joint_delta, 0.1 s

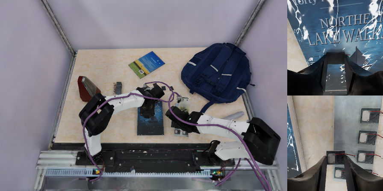R joints 55 73 35 -27 28 54, 190 -130 43, 57 3 -82, -7 -99 -8, 28. L joints -50 109 74 -44 -11 -44, 238 35 35, 25 -2 -97, -9 -100 -1, 28. Camera -156 21 970, 49 3 -87, 1 -100 -3

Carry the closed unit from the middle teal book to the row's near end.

R500500500500500500489 L502464498497504502490
